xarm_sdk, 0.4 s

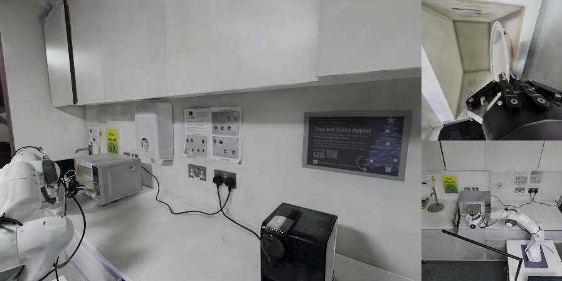R 762 -422 76, 18 -95 -24, -6 23 -97, 11. Camera -760 80 555, 63 -77 -13, -78 -63 -1
arm.set_servo_cartesian([762.2, -421.5, 76.4, -103.7, -0.9, -169.1])
arm.set_gripper_position(106)

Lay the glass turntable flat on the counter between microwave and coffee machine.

arm.set_servo_cartesian([757.0, -421.8, 99.2, -99.5, -0.5, -169.4])
arm.set_gripper_position(2)
